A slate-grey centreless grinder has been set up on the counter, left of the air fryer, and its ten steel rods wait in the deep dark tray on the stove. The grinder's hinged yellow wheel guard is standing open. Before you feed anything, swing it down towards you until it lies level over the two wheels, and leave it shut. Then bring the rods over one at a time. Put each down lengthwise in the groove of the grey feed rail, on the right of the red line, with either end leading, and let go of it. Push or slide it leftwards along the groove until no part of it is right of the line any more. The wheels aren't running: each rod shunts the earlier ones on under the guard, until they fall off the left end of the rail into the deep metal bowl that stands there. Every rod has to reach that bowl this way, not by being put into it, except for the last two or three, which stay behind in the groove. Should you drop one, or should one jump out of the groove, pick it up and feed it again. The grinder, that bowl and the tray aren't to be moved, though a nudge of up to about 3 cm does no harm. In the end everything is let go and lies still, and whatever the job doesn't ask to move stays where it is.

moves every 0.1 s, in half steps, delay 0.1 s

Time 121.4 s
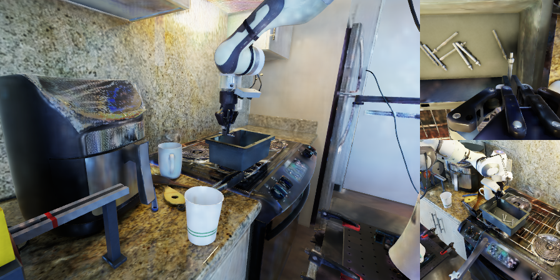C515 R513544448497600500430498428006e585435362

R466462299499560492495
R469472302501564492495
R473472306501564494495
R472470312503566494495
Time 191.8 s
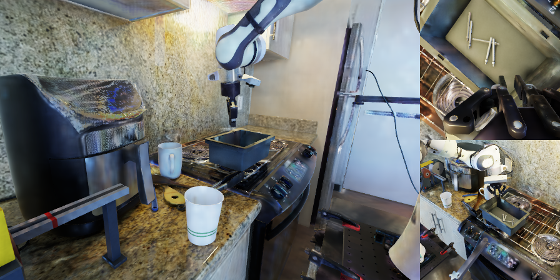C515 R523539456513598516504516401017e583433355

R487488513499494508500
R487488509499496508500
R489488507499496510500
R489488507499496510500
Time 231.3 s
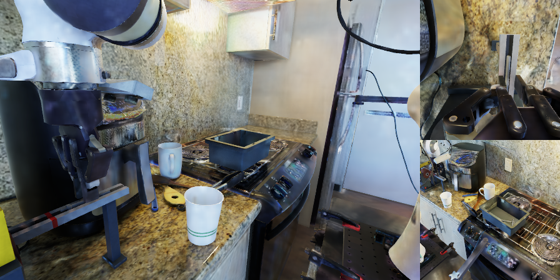C515 R448547325500600500583500444018e562443330

R498494502500500500538
R500482502500500500538
R510474519500528500536
R521468532502554498527
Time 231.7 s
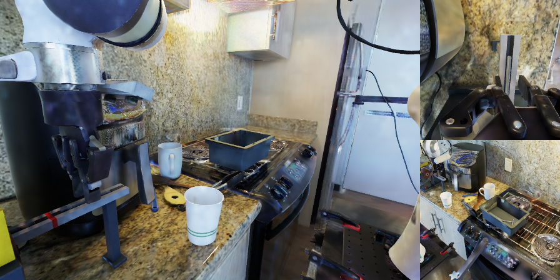C515 R448547325500600500581500442037e562442330

R539468552504594498519
R558472563504622496510
R573480566504642496500
R580484563504652498500
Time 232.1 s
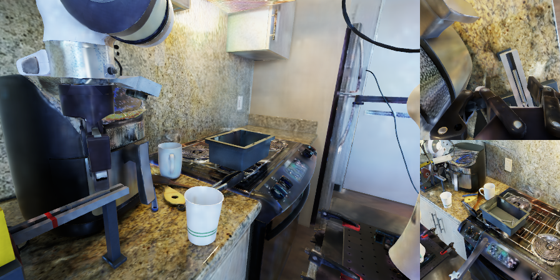C515 R451545337500600504540504409056e565440331

R577490553504652500500
R570496542504650502500
R554500524502624502500
R541504512502598504500
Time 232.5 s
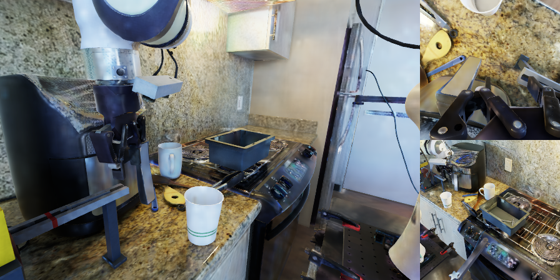C515 R459545347504600507468508406056e569437331

R526506497500560502500
R516508484498534502500
R509506475496516502500
R503504472496508502500
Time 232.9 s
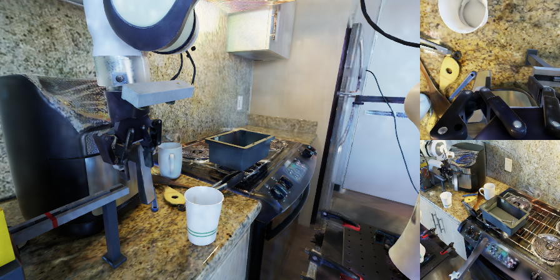C515 R461547348504600508446509416056e570437331

R499504472496506500500
R497504472496504500500
R493506471
R491510473
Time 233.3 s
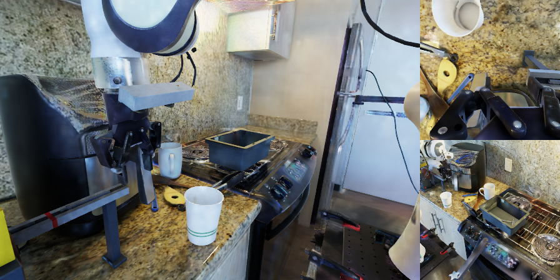C515 R461548346504600508446509417056e569437330

R487512472
R485512472
R486508476
R488506479
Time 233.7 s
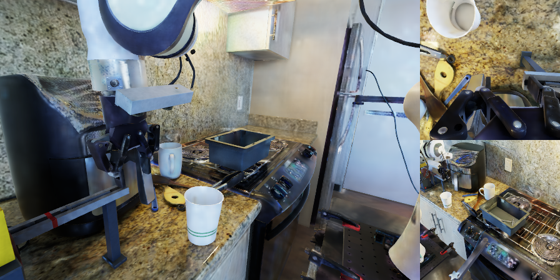C515 R461549344504600508446509417056e569437329

R490506481
R490506483
R492506485
R493506487
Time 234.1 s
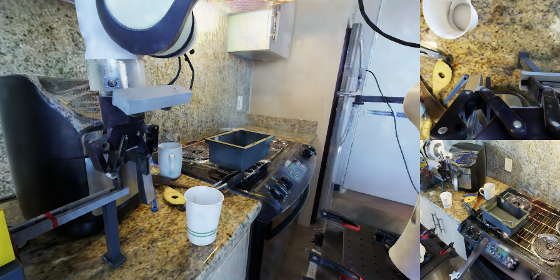C515 R460549343504600507445508417056e569437329

R495506491
R497504494
R496504496
R498504496
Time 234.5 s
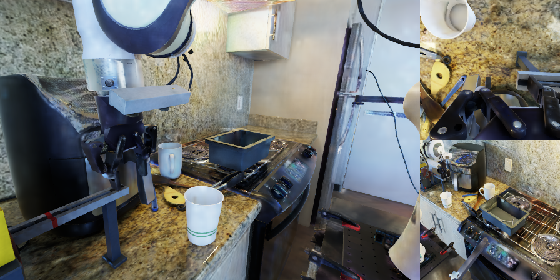C515 R459549342503600506445507417056e568438329

R500504496
R502504498
R504504498
R504504498
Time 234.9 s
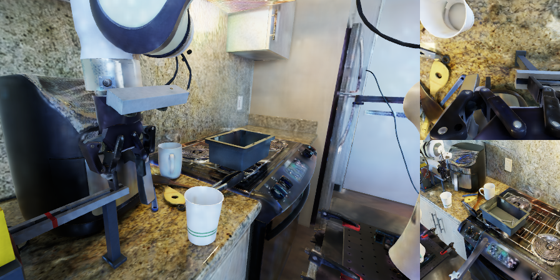C515 R459549342504600506444507417056e568438329

R504504498
R504504498
R503506494
R501508492
R496508483
R492510477
R489508473e489508493
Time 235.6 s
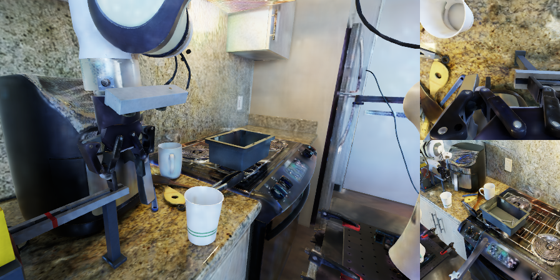C515 R458549342504600506444507417056e567438329

R488508466
R488508466
R488508466
R487510468
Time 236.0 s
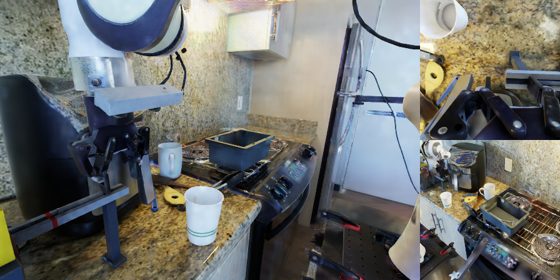C515 R456549338504600506444507417056e566439328

R489506471
R489506473
R489506473
R487508470
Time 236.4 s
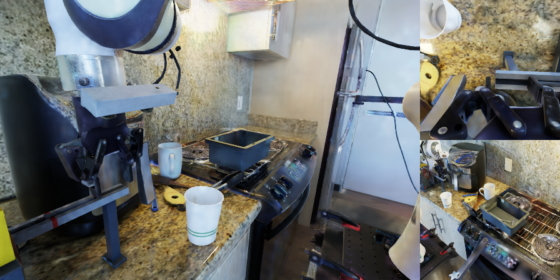C515 R454549334504600506444507417056e564441327

R485508468
R483506468
R483508470
R483508470
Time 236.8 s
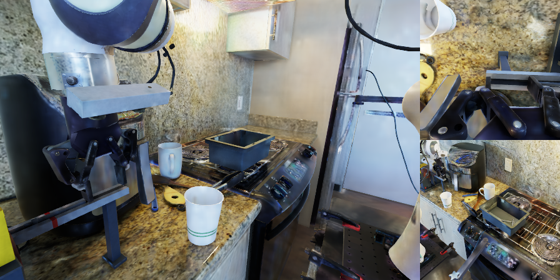C515 R452549331504600506444507417056e563442326

R483508470
R485510472
R485510472
R485510470
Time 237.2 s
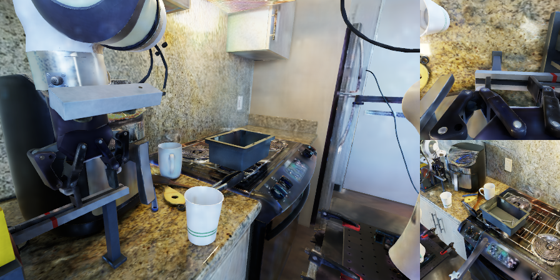C515 R450549328504600506444507417056e561443325

R481510468e483518490
R478508461
R478508463
R485508472
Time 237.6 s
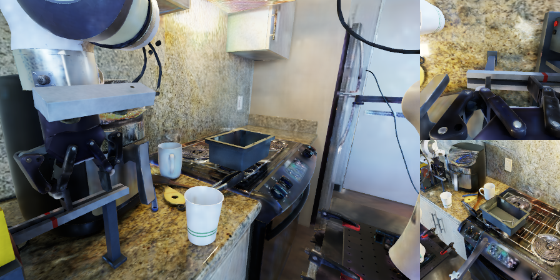C515 R448549324504600506444507417056e560445324

R488508479e487514495
R488510479
R488506479
R488504479
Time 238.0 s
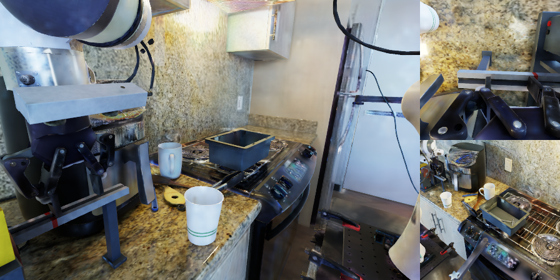C515 R446549322504600506444507417056e558446323

R488502479
R488502479
R494502485
R495500489
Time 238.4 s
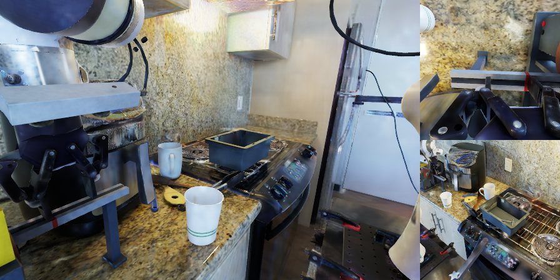C515 R445549319504600506444507417056e557448322

R497498494
R499496494
R500500500
hold
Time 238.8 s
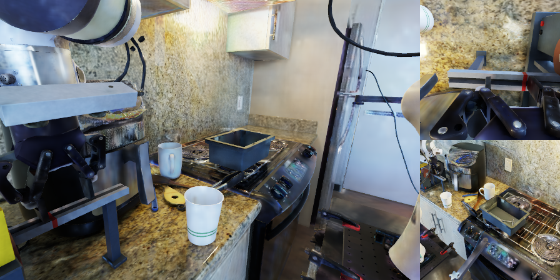C515 R444549319504600506444508417056e557448322

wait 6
R502484502
R504468504
R522446522
R538424540500504500500
R574422578500512502500
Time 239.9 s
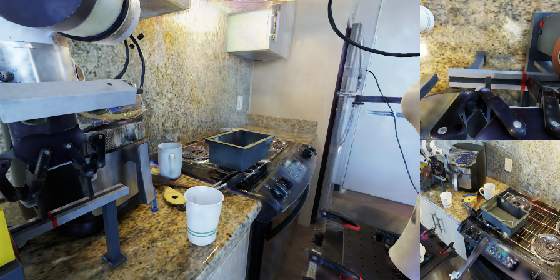C515 R445547319505600506444508417056e558446323

R609426610500520502500
R644440636500526504500
R663450647500530504500
R669460649499530506500
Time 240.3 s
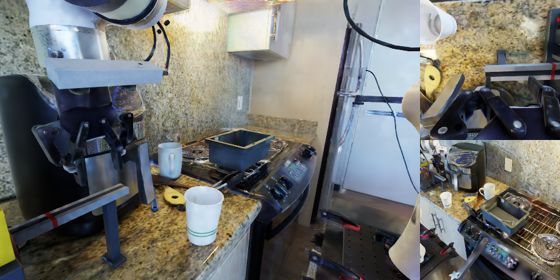C515 R456540337506600506434508425056e567439327

R669466649499532508500
R659470650501532510468
R650474653501532510468
R640478654501532510470
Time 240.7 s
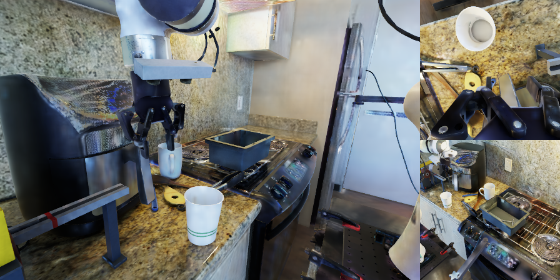C515 R476538361506600504422507438044e581430334

R632482657501532508479
R621486660501532508488
R613488661501532508500
R607488663503530508500
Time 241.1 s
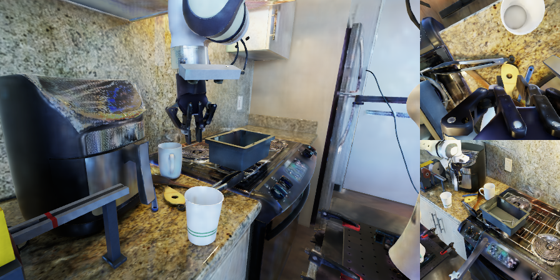C515 R492537386506600502411506455023e591427339

R603490662503528508500
R601490662503528508500
R601490662501528508500
R597492663501528508500
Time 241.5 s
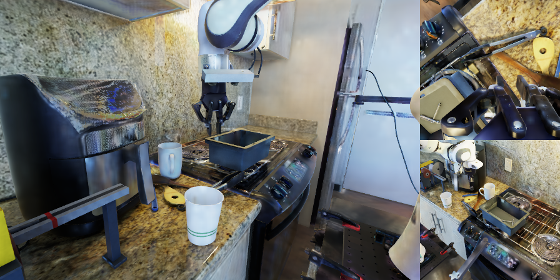C515 R507537412504600502404505473023e593427344

R591494665499528508500
R584496670499528506500
R580498674500528504500
R577500675500528502500
